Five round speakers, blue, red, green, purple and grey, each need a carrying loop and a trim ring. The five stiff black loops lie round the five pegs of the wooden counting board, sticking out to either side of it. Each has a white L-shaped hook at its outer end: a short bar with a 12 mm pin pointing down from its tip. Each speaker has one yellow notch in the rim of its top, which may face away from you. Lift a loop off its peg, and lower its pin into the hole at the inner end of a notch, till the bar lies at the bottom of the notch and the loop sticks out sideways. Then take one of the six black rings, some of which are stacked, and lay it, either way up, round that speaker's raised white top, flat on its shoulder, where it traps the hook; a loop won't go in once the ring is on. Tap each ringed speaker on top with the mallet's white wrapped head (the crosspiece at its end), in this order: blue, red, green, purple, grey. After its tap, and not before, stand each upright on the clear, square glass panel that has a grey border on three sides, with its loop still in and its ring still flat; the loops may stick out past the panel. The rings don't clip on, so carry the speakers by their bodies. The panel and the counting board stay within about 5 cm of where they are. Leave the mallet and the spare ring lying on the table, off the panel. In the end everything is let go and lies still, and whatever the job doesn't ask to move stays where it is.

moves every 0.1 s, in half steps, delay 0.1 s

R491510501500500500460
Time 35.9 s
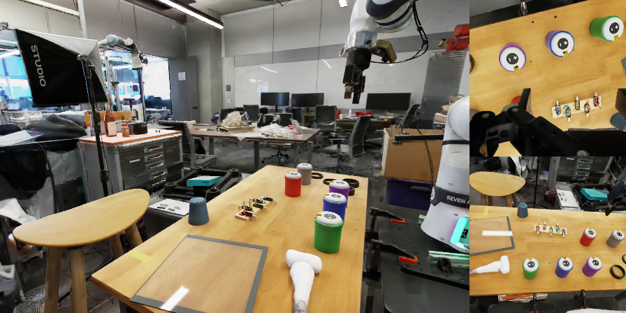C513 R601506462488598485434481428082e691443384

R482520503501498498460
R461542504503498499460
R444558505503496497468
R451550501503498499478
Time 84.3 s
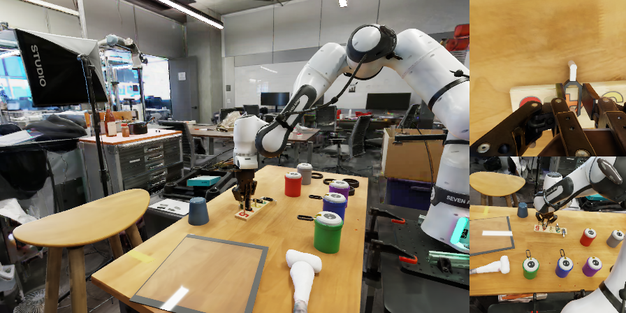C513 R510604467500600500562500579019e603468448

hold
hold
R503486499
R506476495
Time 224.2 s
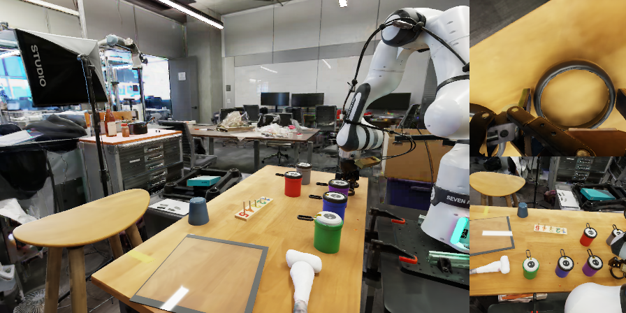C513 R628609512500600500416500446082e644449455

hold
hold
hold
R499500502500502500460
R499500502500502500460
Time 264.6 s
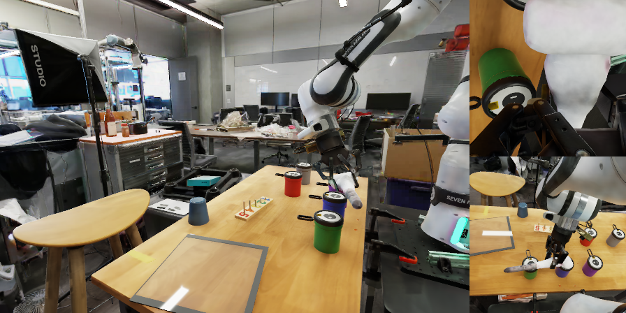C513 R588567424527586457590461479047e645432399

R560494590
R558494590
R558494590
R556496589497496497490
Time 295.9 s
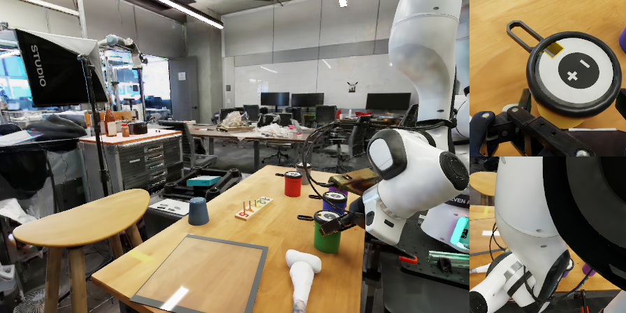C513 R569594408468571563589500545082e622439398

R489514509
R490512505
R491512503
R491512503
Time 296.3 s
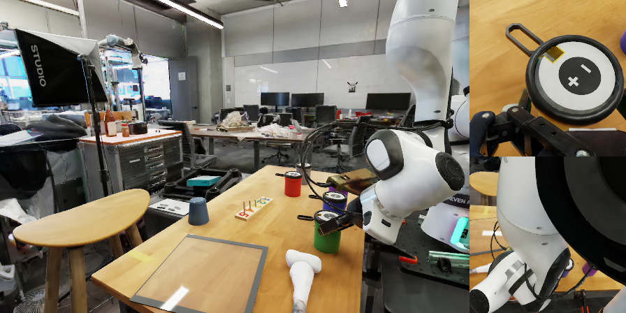C513 R569594408468571563590500545082e621439398

R491512503
R491510501
R494508500
R496504499
hold
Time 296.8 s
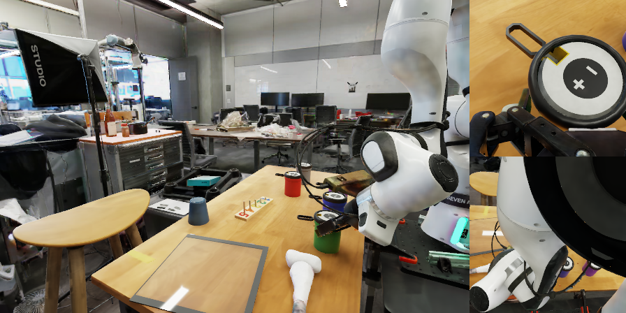C513 R568596409470571564590500543082e619440398

hold
R501496498
R501496498
R500496500
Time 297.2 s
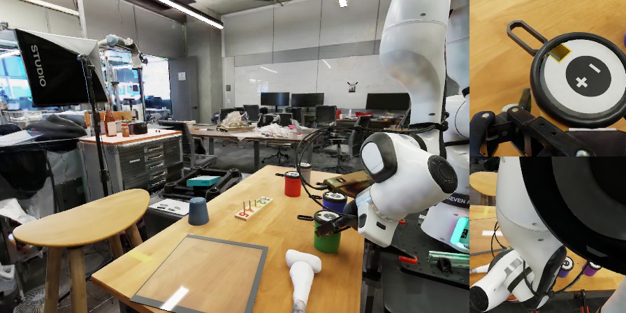C513 R568596408470571563590500544082e619440398

R501496503
R501496503
R501496504
R501496503
R501496503502500501460
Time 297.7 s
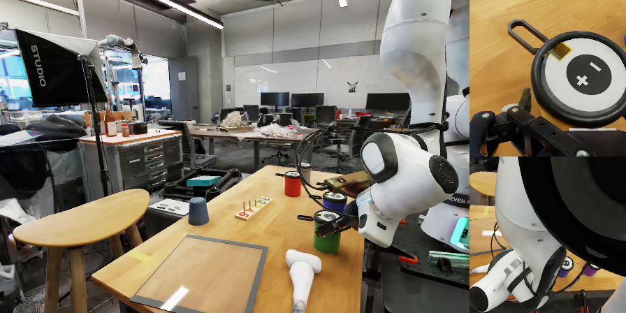C513 R568596408470571563590500544082e619440398

R501496503502500501460
R501496503500500500460
R502496501500500500460
R502496501500500500460
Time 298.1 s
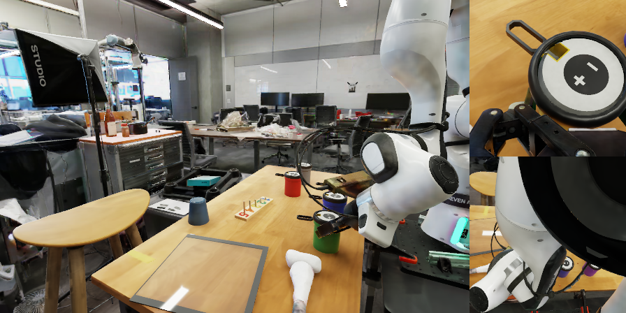C513 R568596408469571564590500544073e619440398

R502496501500500500460
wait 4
R500484500
R498472499
R483448495500498500490
R466426487
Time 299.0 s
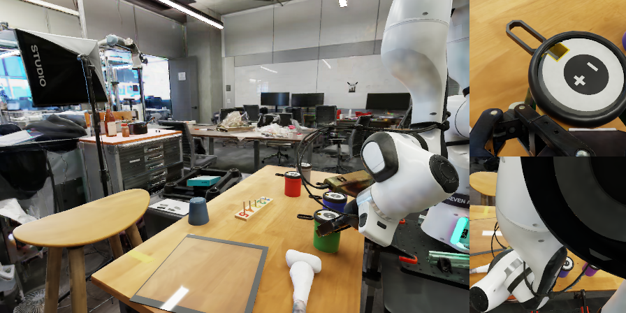C513 R567595409470571564590500543073e621439398

R444422478500492500490
R427424471500490500490
R416434467500488500490
R407452462498490499490
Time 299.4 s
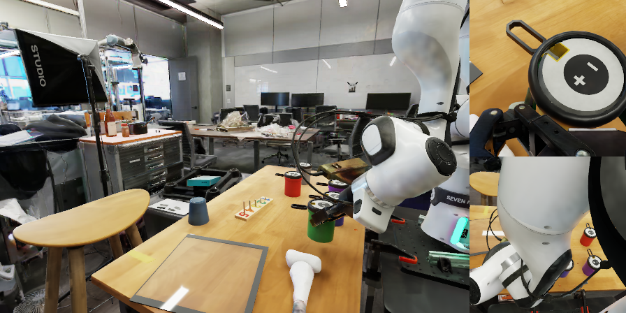C513 R558583406466570563589501546073e628436398

R401468460499490497490
R396480459497490495490
R419492466497492495490
R418504468498494493490
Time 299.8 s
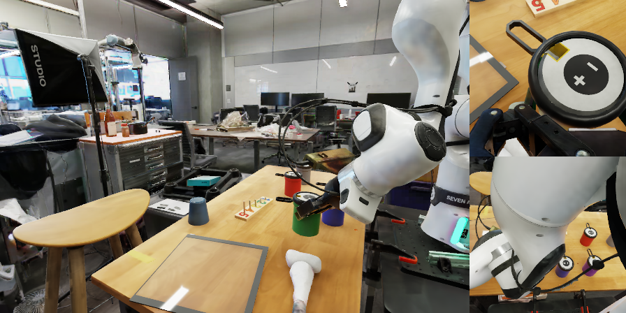C513 R547578402463569562586502550073e628436398

R412512468500494494490
R400514464500494494490
R414514473500496494490
R410516474502496494490
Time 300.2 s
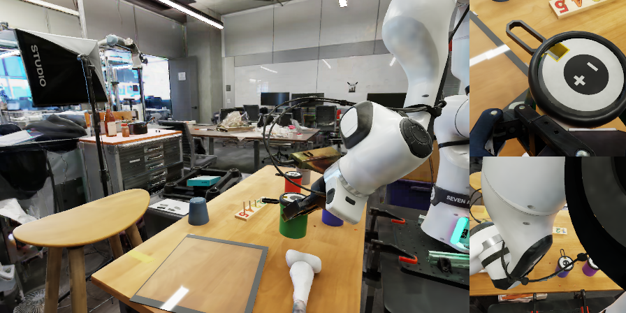C513 R537578397461570559585502553073e623438398

R405516474502494494490
R394516471502494494490
R410514478501494496490
R409518477503494497490
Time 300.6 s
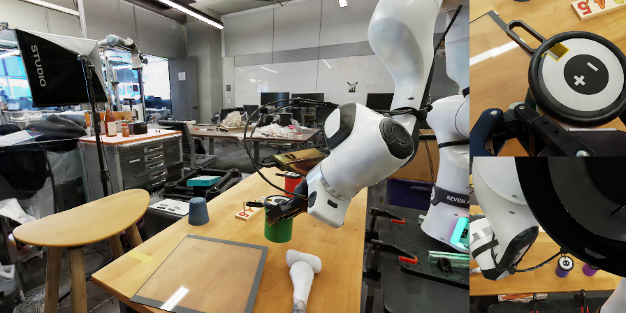C513 R526578393460571558583502555073e616442398

R405522476504494495490
R393522473503492497490
R409520477503494497490
R405522476503494497490
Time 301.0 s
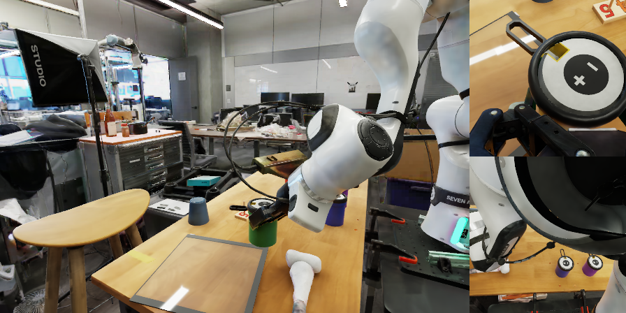C513 R516579389459571557582502557073e610446398

R401524475505492497490
R390524469505492497490
R407524475505492497490
R405526476505492497490
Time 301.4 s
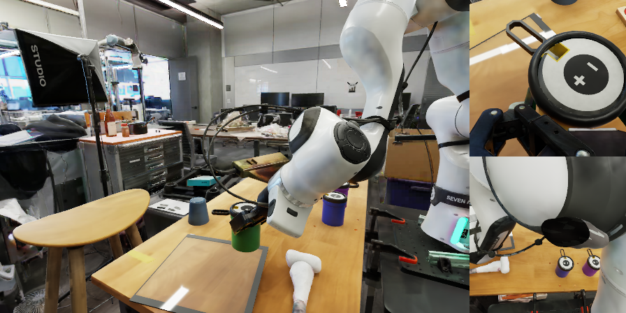C513 R503580384457572555580502560073e603451397

R401528475505492497490
R391528474505492497490
R407526481504494499490
R405528481504494499490
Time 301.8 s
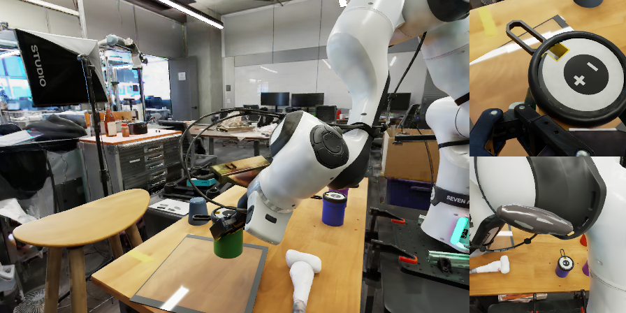C513 R494580381455572554578502563073e597456397

R402530479505494497490
R390530478505492497490
R409528484505494497490
R406532485505494497490
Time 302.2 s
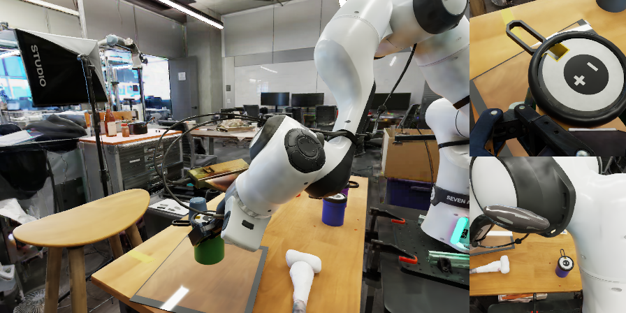C513 R481581376453572552575502566073e591464395

R404534484505494497490
R406532485505496497490
R407538483505496497490
R414544485505496497490
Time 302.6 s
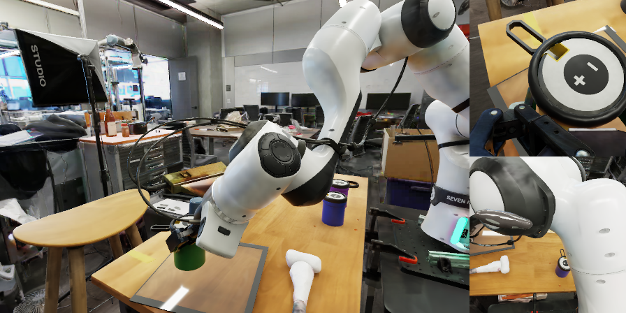C513 R470582372451571550573502569073e586471394

R425546491
R440552498
R453556504
R462554507
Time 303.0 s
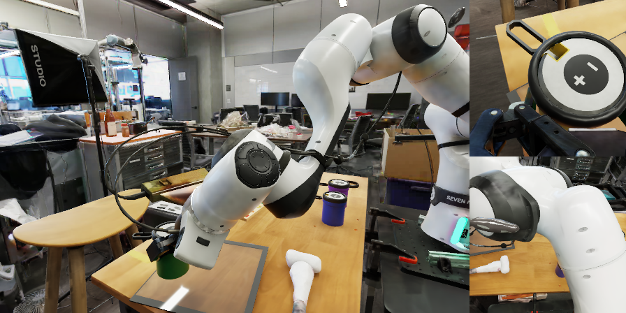C513 R464585370450571549572502570073e583477392

R470552509
R476548511
R481540513
R483538514
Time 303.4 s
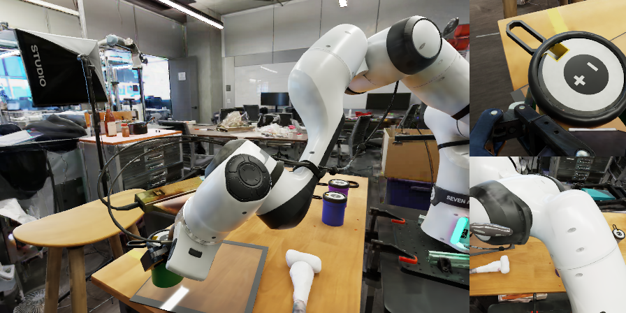C513 R462589369450571549572502570073e581482391

R484536516
R484538516
R486540517
R486538517
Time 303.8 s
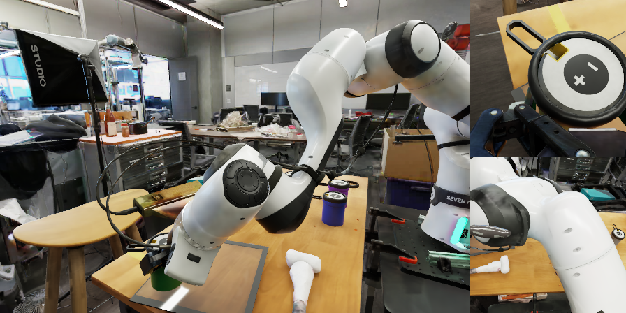C513 R462591369451572549572502569073e581483391

R487532515
R487528515
R487524515
R486524517
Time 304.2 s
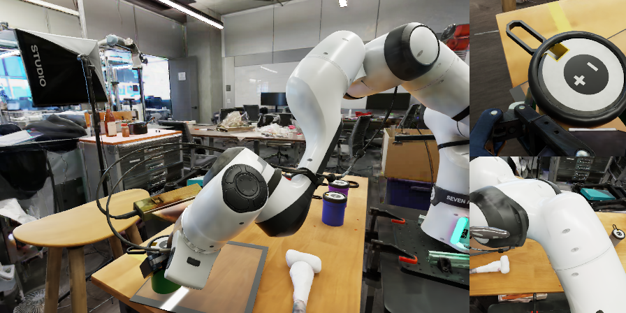C513 R462592369451572549572502569073e580485390

R486524517
R489524515
R491518510
R495508503
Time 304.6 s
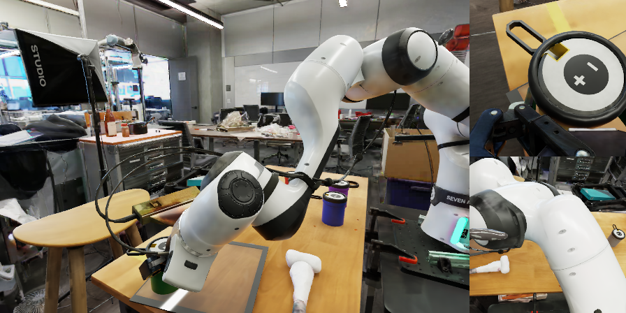C513 R460595371452571551572500569073e579487390

hold
hold
hold
hold
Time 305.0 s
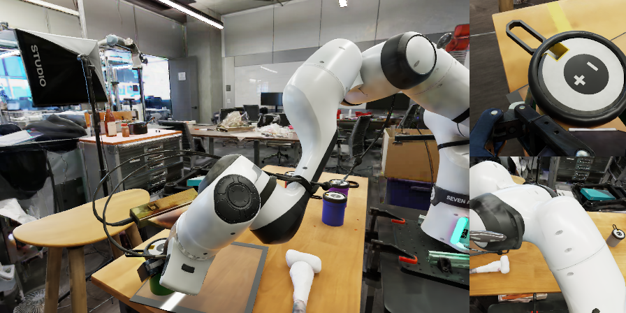C513 R460595371451571551572500569073e579488390

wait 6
R504500501500498500514
R504500501500498500509
R504500501500498500509
R504502501
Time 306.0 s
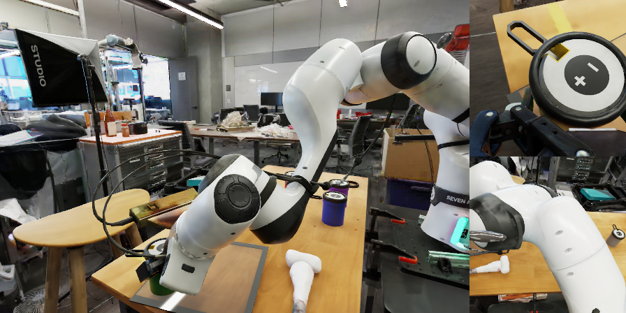C513 R459594371451570551572500569082e579488390

R506506502
R508510501
R508510501
R506506502
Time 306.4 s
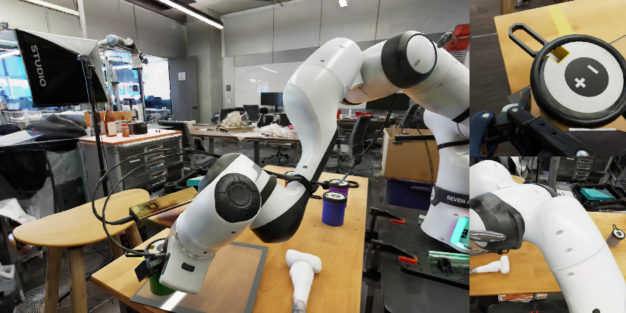C513 R460595371451570551572499569082e579488390

R502504501
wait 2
R507494492
R516488484
R531472468
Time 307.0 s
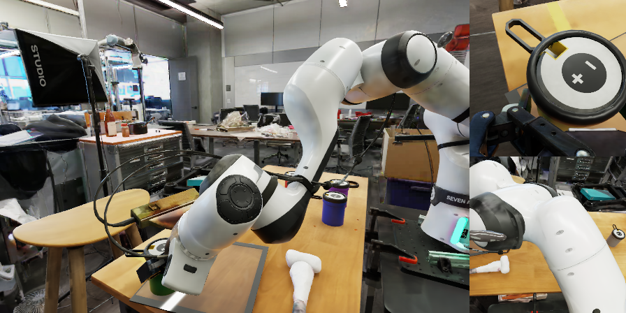C513 R461595370451571551572499570082e580486390

R544458453
R561430446
R575406448497508501500
R582416492500514500500
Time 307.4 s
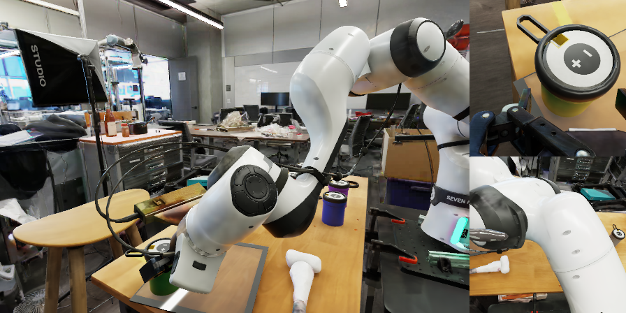C513 R466588364449571549570500572082e583479389

R586436533501516498500
R586458565501518498500
R565482558499516497500
R564492564499516497500
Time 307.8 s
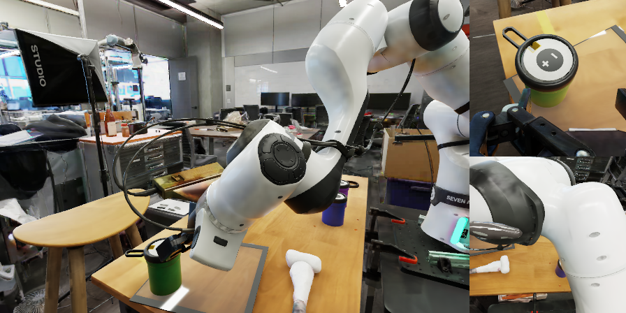C513 R475579369452570553573499568082e588468391

R562496564496514499500
R565498567496516499500
R549496549496512501500
R549494549496512501500
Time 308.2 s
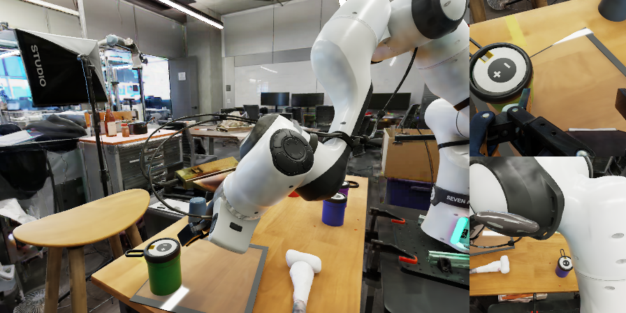C513 R483579380456570556577498563082e592462395

R553492552495512503500
R558494562495512503500
R544494545495510503500
R543492549495510503500
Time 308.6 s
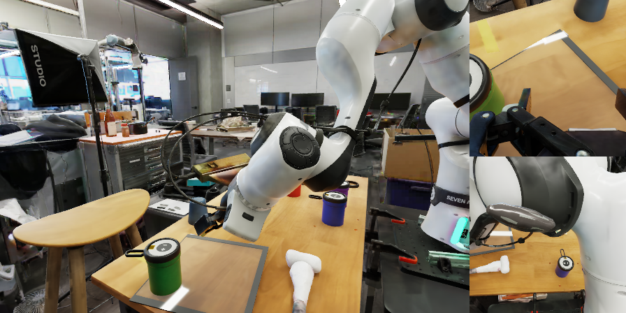C513 R492580390460571558581498559082e596457398

R543490551497510503500
R548492559497510503500
R537490543497508503500
R536490547496508505500
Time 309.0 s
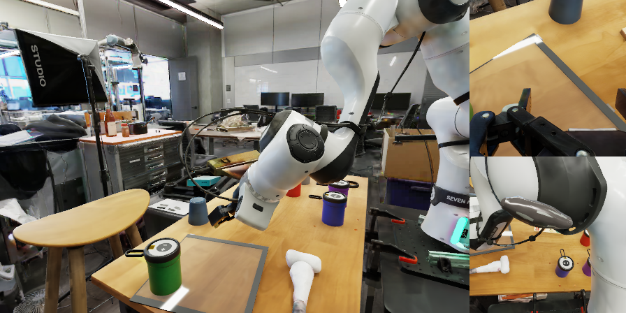C513 R498580399463571560583497555082e600453400

R537488549496508505500
R544490560498508506500
R530490543498506506500
R532490546498506506500
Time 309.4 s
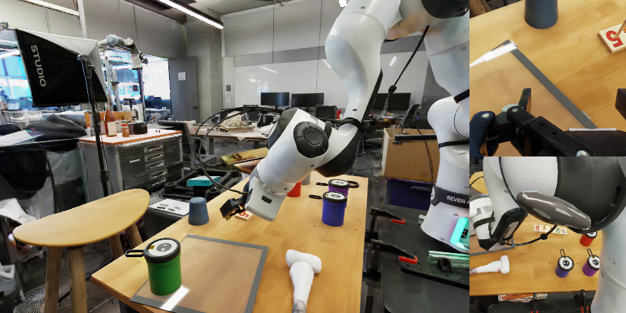C513 R506580409466571562586497551082e604449403

R533488548496508505500
R540488559496510505500
R526488544498506506500
R527488548498506506500
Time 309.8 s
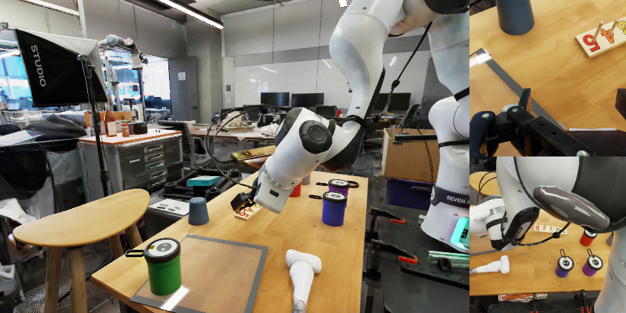C513 R512580418468571563588497547082e607447405

R530488550498508506500
R536488560498508506500
R524488543498506506500
R525486548498506506500
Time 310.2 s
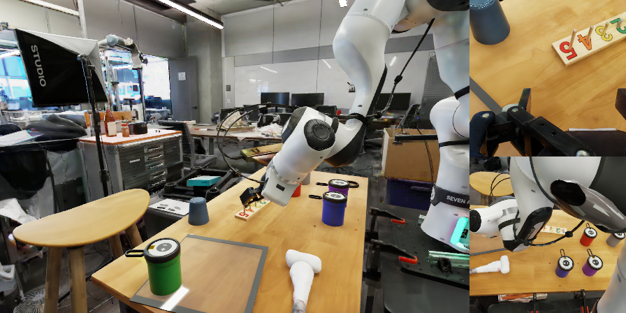C513 R519580427471571564590497543082e611444407

R526486550498508506500
R533486561498508506500
R521486546498506506500
R522486549498506506500
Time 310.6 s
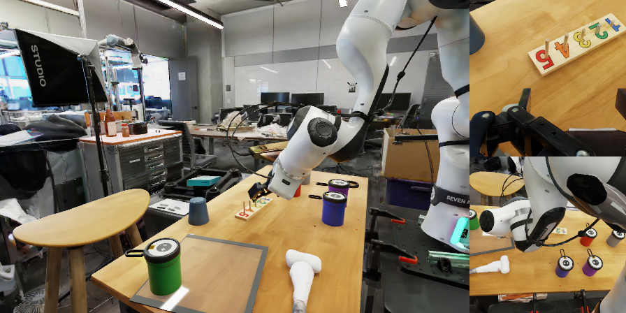C513 R527581436474571565592497539082e614442409

R524486552500506506500
R529488562500508506500
R518488548500506506500
R520486550500506506500
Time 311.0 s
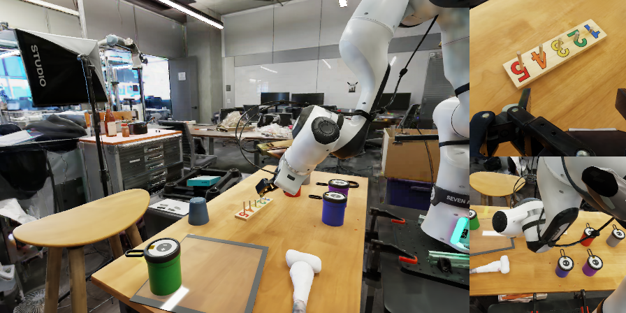C513 R534581447478571566594497535082e618441411

R520486555500506506500
R528486565500508506500
R515486551498506506500
R517486554500506506500
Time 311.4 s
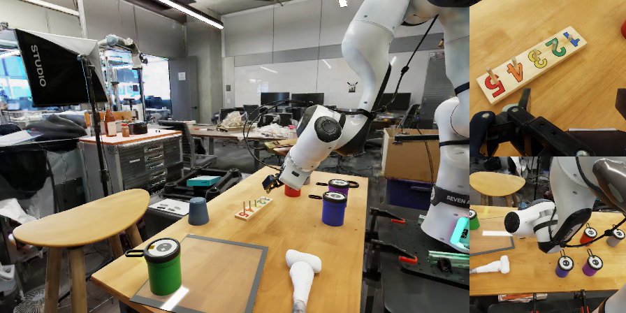C513 R540581455480571567595497531082e620440413

R519484559500506506500
R524484569500508506500
R515486553500506506500
R515484557500506506500
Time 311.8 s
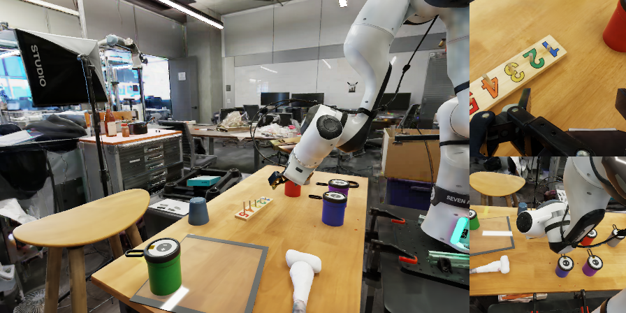C513 R548581465483572568596497527082e623439416

R519484560502506507500
R524486570502508507500
R514486557502506507500
R514486561500506506500
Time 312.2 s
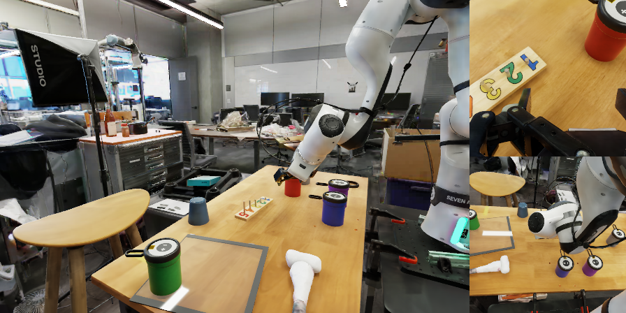C513 R554581473486572568597497523082e625438418

R517484566500508506500
R524484577502508507500
R514484561503506505500
R512486561503506505500
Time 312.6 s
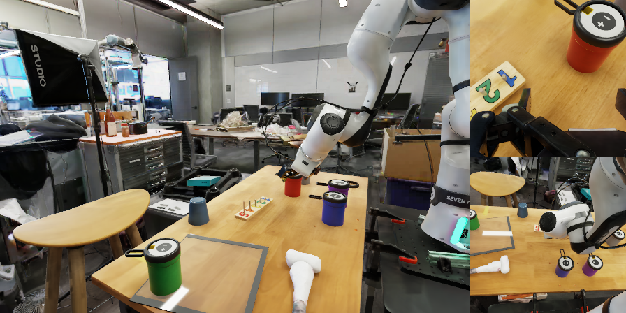C513 R561581482489572569598498518082e627438420

R508484555503506505500
R505484556503504505500
R504484554503504505500
R498484546503502505500
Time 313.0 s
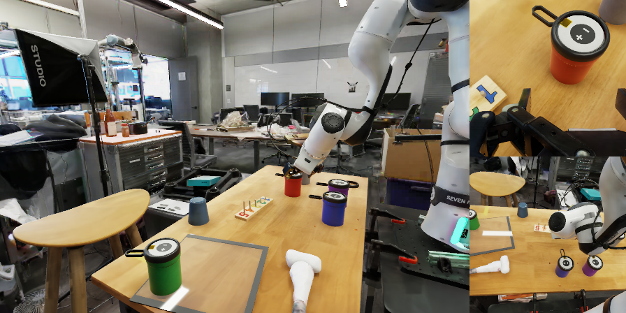C513 R566581489492572569599497515082e628438422

R491484541505502506500
R487484536505502506500
R483484534505500506500
R483486534503500505500
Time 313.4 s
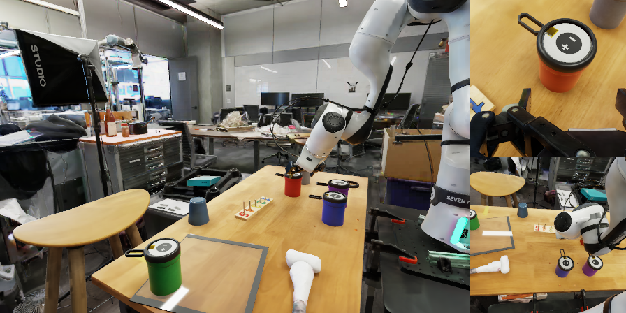C513 R569581492493572569599497513082e629438423

R483486534503500505500
R483486534503500505500
R480484536505500506500
R476484530505500506500
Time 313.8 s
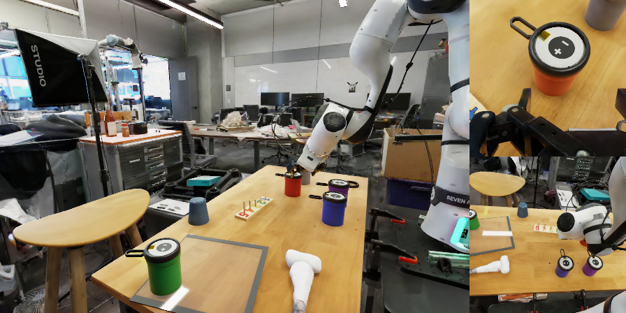C513 R571581494494572569599497512082e629438423

R473484527505498506500
R469484524505498506500
R468486521503498505500
R470486522503498505500
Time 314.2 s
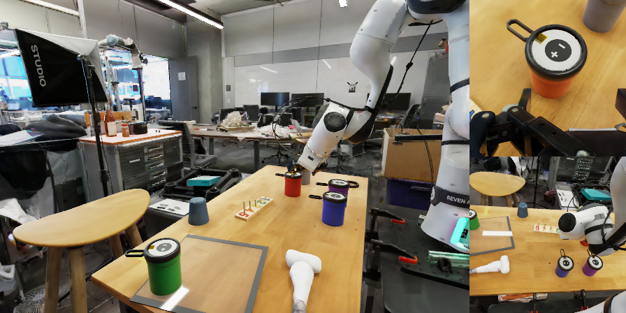C513 R571581494493572569599498512082e629438424

R470484522503498505500
R472488521
R481494515
R489500507
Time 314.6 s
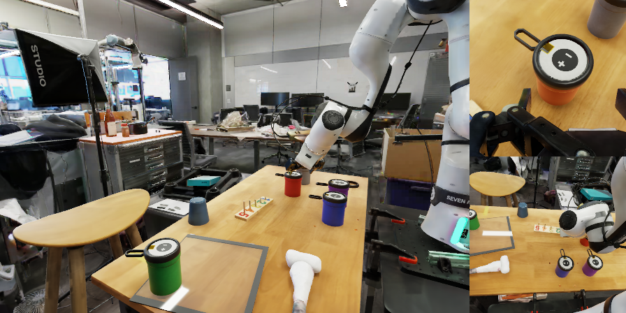C513 R568579497491571570599500512082e629438424

R496506501
R498508499
R499508497
R498506499
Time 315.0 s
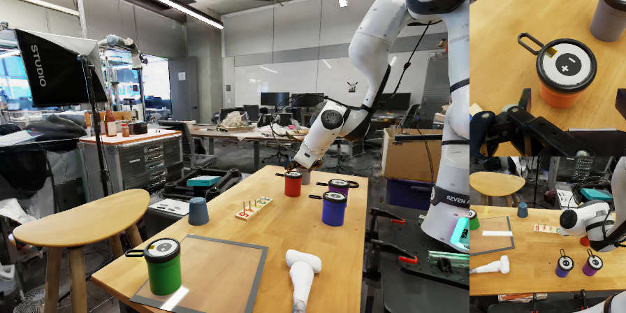C513 R568579497491571570599500513082e629438424

R498504499
hold
hold
hold
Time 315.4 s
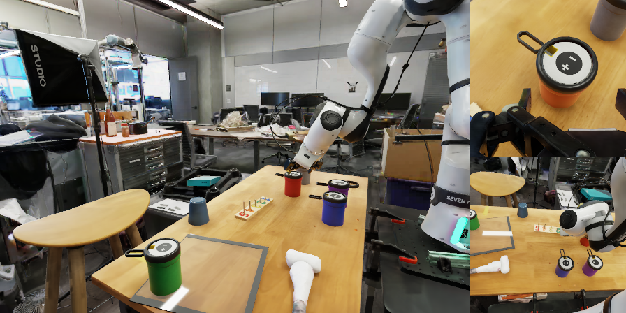C513 R567579497491571570599500513082e628438425

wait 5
R501508503
R501520503
R500534506
R499546508
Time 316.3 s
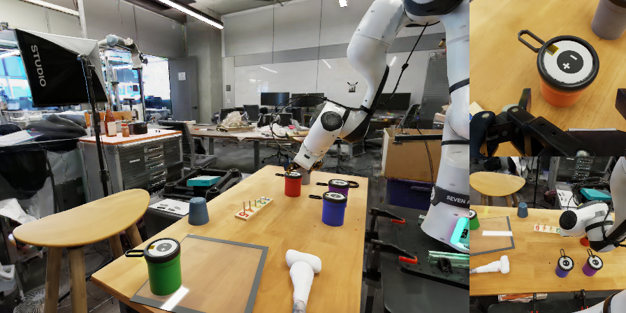C513 R568582497491571570599500513082e627439426

R498550514
R496552520
R493548527
R491544535
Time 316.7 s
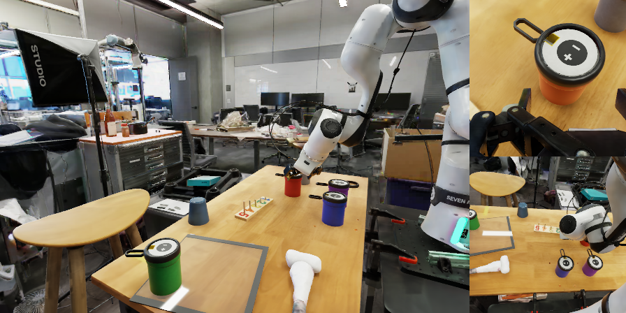C513 R568588499491572569599500513082e622443430

R492536537
R492532537
R493522527
R493516521
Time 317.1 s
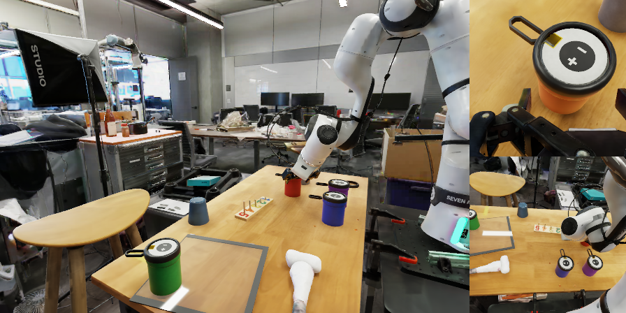C513 R567593504491571570599500513082e618446433

R495512517
R495510515
R496510518
R496508518
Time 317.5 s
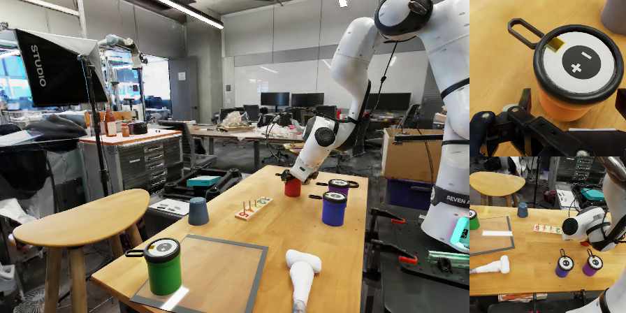C513 R566594506491571570599500513082e617447435

R496508518
R496508518
R496508518
R498508514
